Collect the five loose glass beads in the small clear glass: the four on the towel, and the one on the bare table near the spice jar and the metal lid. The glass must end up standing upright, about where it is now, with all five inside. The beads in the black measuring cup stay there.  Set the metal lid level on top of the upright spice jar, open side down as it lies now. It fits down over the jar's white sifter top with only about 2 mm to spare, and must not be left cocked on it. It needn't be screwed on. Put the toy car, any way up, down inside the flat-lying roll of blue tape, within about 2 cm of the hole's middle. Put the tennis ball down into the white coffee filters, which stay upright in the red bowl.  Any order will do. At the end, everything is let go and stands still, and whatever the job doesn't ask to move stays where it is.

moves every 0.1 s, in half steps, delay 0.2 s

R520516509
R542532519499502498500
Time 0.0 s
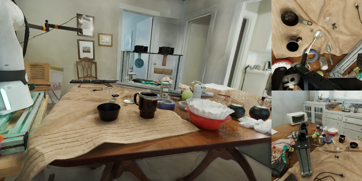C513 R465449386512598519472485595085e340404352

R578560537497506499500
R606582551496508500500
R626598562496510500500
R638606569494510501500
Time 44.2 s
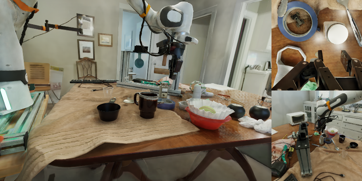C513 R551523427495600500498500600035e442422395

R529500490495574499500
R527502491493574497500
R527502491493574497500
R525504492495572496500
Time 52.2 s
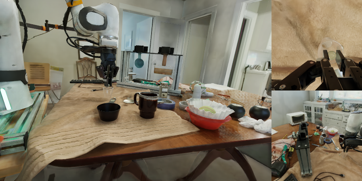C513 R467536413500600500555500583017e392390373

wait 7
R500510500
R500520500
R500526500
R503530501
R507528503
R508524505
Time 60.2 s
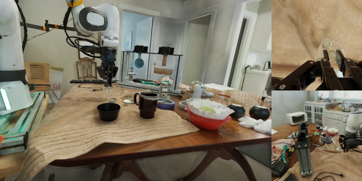C513 R467536413499600500548500588017e393390373

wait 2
R503510501
R502518499
R502524499
R502530499
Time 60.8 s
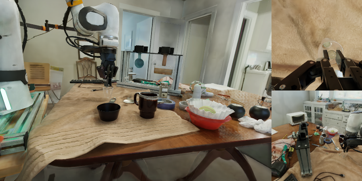C513 R467536413500600500548500588017e393390373

R503528501
R503524501
R504518502500500500514
R504514502
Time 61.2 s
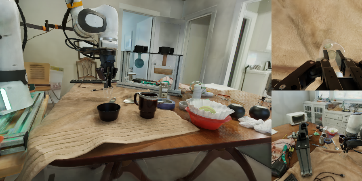C513 R467538413500600500548500588017e394391374

R504512502
R503510501501500502496
R503506501499500503489
R503500501499500503490
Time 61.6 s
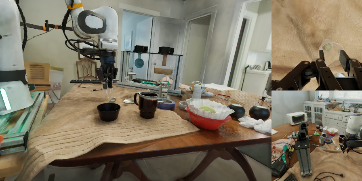C513 R467539413501600500548500588030e395391375

R504488502
R507476503
R512452504
R516430507
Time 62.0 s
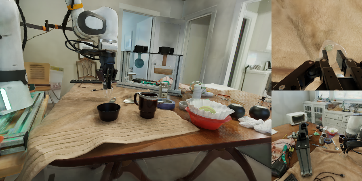C513 R467540413500600500549500587020e395391375

R543438514500512500510
R568452520500524500510
R595492526498540501508
R614528529498550504500
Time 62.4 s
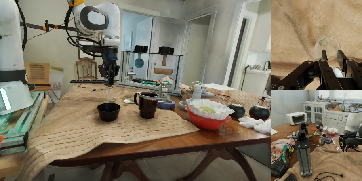C513 R470534415501600501551499586026e394391374

R615556528496548505500
R612574526494544506500
R588578522493528504500
R566574516495516503500
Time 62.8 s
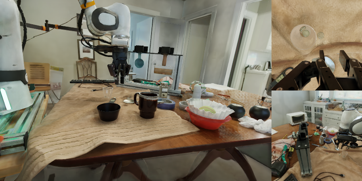C513 R483535419501600502568497573030e401393381

R543552514497508502500
R526528512
R517508513
R512498512
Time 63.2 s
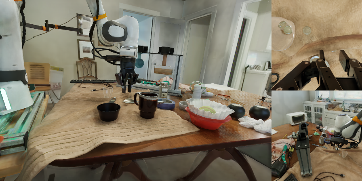C513 R491545420500600499574500567030e412398391

R509494511
R506496510
R505496509
R502498503
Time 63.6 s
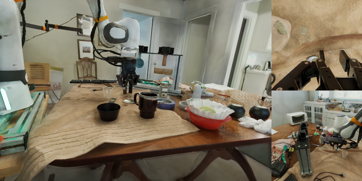C513 R492546421501600499574500567030e414399392

hold
hold
hold
hold
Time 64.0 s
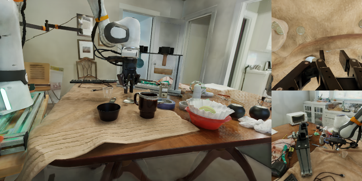C513 R493545421501600500575500566030e414399392

hold
hold
hold
R500512500
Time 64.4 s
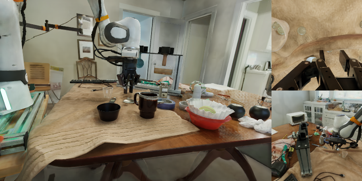C513 R493545421500600500575500566030e414399392

R500522500
R501532502
R503540501
R507538500
R509534499
R512524500
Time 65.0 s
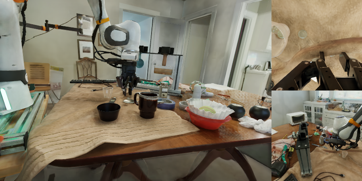C513 R492549421498600499576502565030e416400393

R512518500502496496500
R512512500502496496500
R511508498502496496500
R509506499502496496500
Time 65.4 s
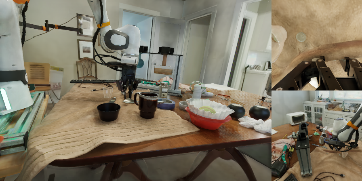C513 R492553422498600499576503564030e419402395

R509504499502494496500
R509504499503494493500
R509502499503494493500
R508502498501494495500
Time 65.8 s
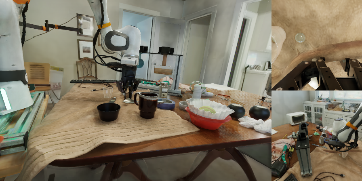C513 R492554422497600499577503564030e419403396

R502502496
hold
R498500497
R498500497
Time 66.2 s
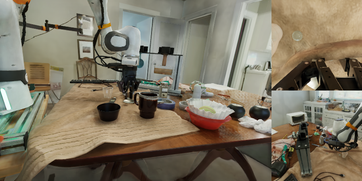C513 R493554422499600500576501566030e420403396

R495500496
R495500496
R495500496
R495500496
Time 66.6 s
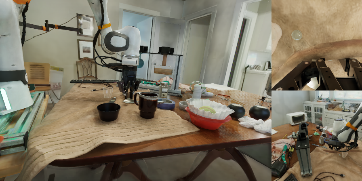C513 R493554422500600500575500566030e420403396

R495500496
R495500496
R495502496500500500470
R495504496501500502470
R496504498501500502473
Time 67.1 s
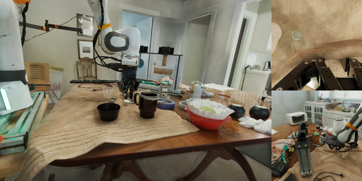C513 R493554422500600500575500566029e420403396

R498504501500500500482
R498502501500500500484
R498498501500500500484
R498478501500500500484
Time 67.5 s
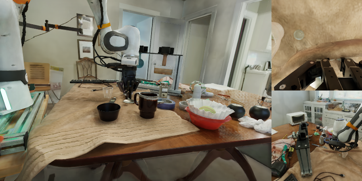C513 R493554421500600500575500566016e419403395

R498458501
R493416500
R485376498
R444366485498492501490
R403370475500484500490
R368412463501478502490
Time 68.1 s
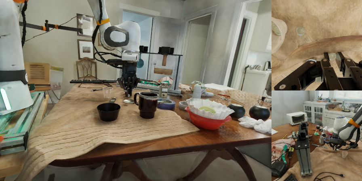C513 R493547421500600500574500568016e415400392

R348452457501472502490
R367484461501480502490
R398500471500486500490
R444496485501494497490
